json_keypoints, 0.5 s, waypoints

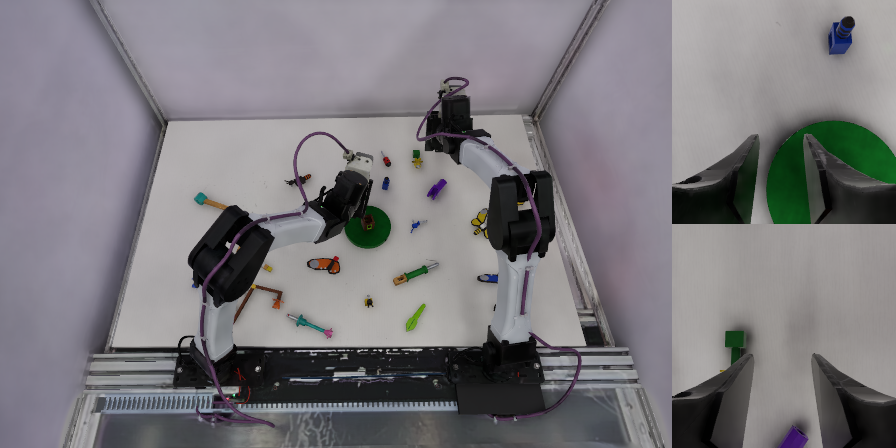R 582 -243 88, 77 -3 -64, -3 -100 1, 45. L 417 -10 66, 78 -28 -56, -34 -94 -1, 33. Camera -150 17 968, 48 2 -88, -1 -100 -3
{"right": {"points": [489.8, -239.5, 165.2, 582.8, -210.0, 88.0, 580.8, -275.3, 88.4]}, "left": {"points": [322.7, 23.6, 132.6, 407.7, -34.5, 65.6, 425.7, 15.0, 66.1]}}

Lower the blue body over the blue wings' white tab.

{"right": {"points": [489.7, -240.1, 162.9, 582.0, -210.3, 84.8, 580.2, -276.6, 85.6]}, "left": {"points": [342.9, -32.2, 137.3, 432.8, -90.0, 76.7, 449.4, -40.1, 76.5]}}
